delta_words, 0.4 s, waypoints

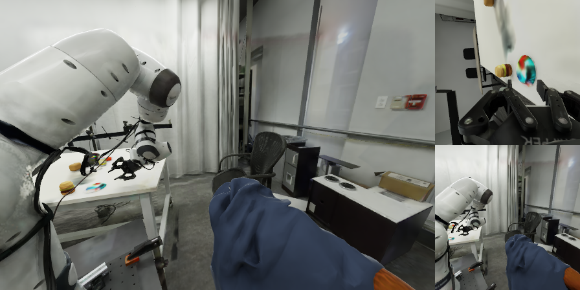R -581 344 693, -91 40 -10, 40 92 5, 49. Camera 413, -1 26 96, 100 2 0

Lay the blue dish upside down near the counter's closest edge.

R right 31 up 14 near 11 ccw 1 tipright 2 open 40
